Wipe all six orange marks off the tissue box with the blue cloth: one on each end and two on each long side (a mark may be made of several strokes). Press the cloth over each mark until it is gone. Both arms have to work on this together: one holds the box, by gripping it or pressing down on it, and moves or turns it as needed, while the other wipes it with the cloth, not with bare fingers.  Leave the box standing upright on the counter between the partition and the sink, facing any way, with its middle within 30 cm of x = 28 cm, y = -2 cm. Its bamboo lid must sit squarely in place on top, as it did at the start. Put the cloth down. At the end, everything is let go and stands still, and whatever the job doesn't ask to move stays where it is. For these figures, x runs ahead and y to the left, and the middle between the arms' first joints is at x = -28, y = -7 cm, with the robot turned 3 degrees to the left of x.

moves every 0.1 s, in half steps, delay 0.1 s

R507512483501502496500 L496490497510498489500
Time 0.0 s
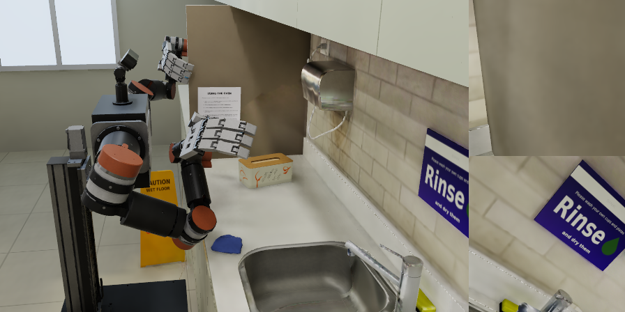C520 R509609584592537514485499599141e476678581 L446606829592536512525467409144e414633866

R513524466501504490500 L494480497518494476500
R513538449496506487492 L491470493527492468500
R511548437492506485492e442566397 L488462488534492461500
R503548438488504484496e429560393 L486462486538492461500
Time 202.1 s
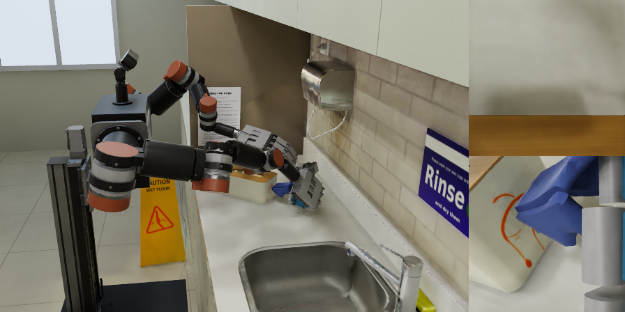C520 R561687682436528571466406507000e491624594 L530682711509592539599488506143e456606781

R495500503
hold
R496500501
R496500501e495490509
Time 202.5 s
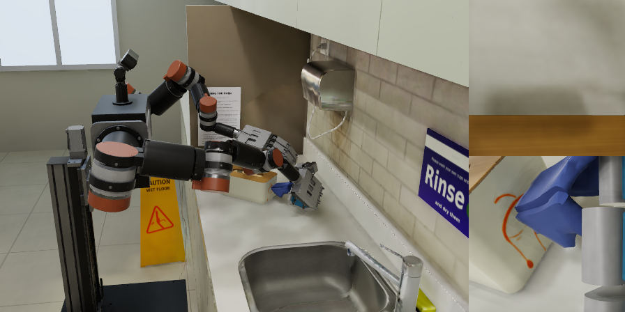C520 R560687683436528572466406507000e491623594 L530682711509592539599488506143e456606781

R496500501e494490511
hold
R496500501
hold
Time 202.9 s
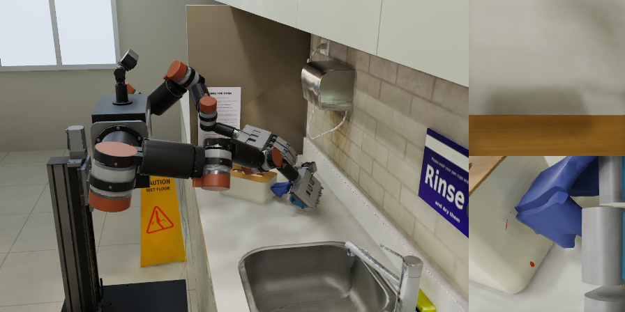C520 R559687683436528571466406507000e490622595 L530682711509592539599488506143e456606781

R498502500
R496500501
R495500503
R500500500
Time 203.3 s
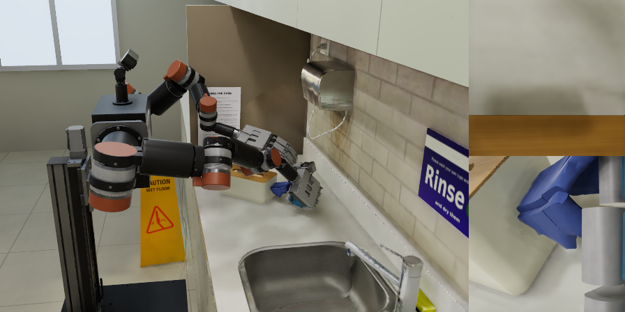C520 R558687683436528572466406507000e490621595 L530682711509592539599488506143e456606781

R500500500
hold
hold
hold
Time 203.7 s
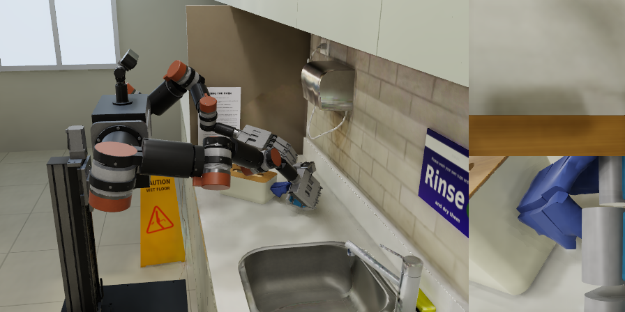C520 R558687683436528571466406507000e490621595 L530682711509592539599488506143e456606781

hold
R505500497
R511500494
R520500491
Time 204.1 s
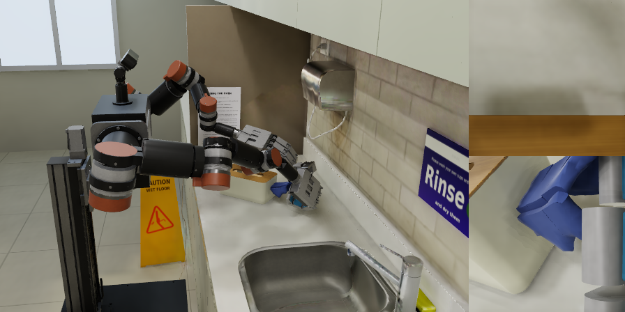C520 R560687683436529571466406507000e490621595 L530682711509592539599488506143e456606781

R526500488
R510500475488512496500
R491502464477520493500
R488510442462522484500
